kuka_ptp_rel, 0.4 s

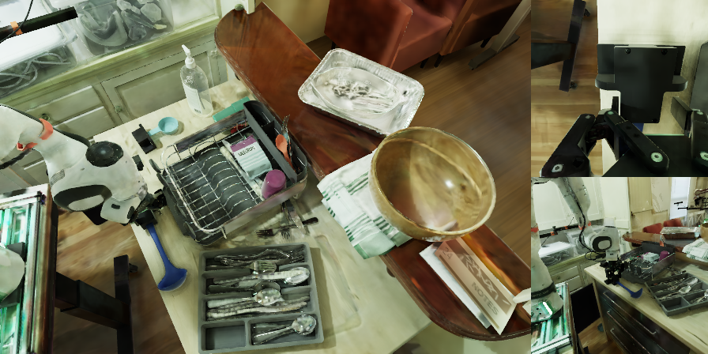R joints -1 13 10 -152 -2 164 83, 408 71 36, -2 4 -100, 96 28 -1, 63. Camera 636 -406 960, 13 49 -86, 97 -25 1

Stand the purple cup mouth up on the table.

PTP_REL {A1 0.86, A2 -15.22, A3 -0.17, A4 1.08, A5 4.47, A6 -16.03, A7 -2.81}
GRIP(62.3)
